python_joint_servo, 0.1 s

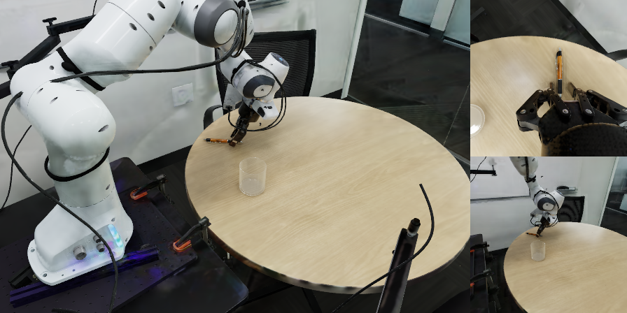R joints 4 57 11 -93 15 134 44, 567 215 16, -30 30 -91, 71 70 0, 44. Camera -130 -640 815, 50 60 -62, 77 -64 0
arm.servo_j([0.068, 0.995, 0.200, -1.619, 0.259, 2.343, 0.763])
arm.gripper.move(0.044)

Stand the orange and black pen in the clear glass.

arm.gripper.move(0.004)
